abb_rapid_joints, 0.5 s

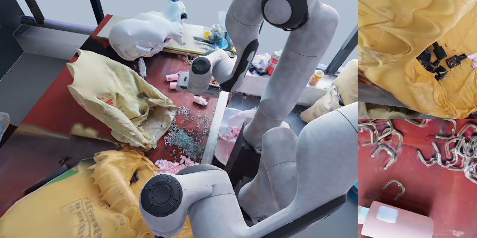R joints -22 2 -4 -164 -72 165 1, 311 -269 80, 4 -29 -96, 100 -2 4, 0. L joints 14 -33 21 -152 13 119 69, 298 361 312, 0 -1 -100, 2 -100 1, 78. Camera 248 471 1002, 11 -53 -84, -98 -20 0
T_ROB_R: MoveAbsJ [-21.6,1.9,-4.1,-163.9,-72.3,165.0,0.9], vmax, fine, tool0;
T_ROB_R: g_MoveTo 0.3;
T_ROB_L: MoveAbsJ [13.6,-33.5,20.5,-151.9,12.6,119.3,68.8], vmax, fine, tool0;
T_ROB_L: g_MoveTo 78.0;

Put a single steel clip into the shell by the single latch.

T_ROB_R: MoveAbsJ [-25.0,-8.0,-11.9,-170.4,-41.6,163.4,-25.7], vmax, fine, tool0;
T_ROB_R: g_MoveTo 0.0;
